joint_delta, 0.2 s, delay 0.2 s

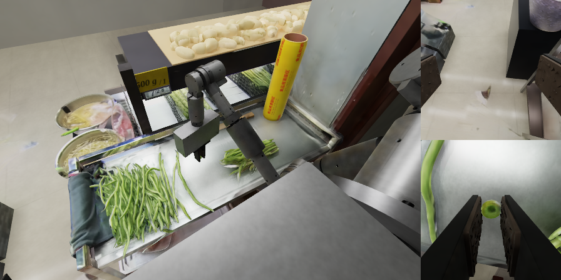R joints 126 -112 -78 -98 -2 126 0, 458 -226 89, -1 0 -100, 22 -98 0, 14. L joints 119 124 -87 -109 10 26 -3, 438 456 -15, 79 3 -61, 2 -100 -2, 78. Torso joints 397. Base. Head -32 49. Camera 74 -32 661, 56 -35 -75, -53 -85 0

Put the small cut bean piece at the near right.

R525505511475497544495497 B500500500 E501500
